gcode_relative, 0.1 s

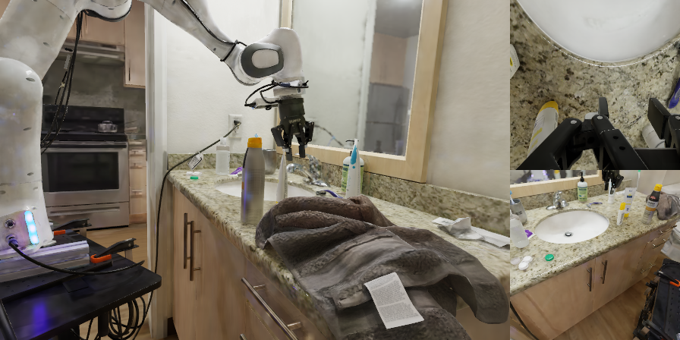R 580 -371 137, 13 -9 -99, 90 -40 15, 44. Camera -217 -814 224, 80 59 -15, 60 -80 4

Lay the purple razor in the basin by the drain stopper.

G91 G1 X9.9 Y-6.3 Z-4.5 A0.1 B-0.9 C-0.4 S44.2
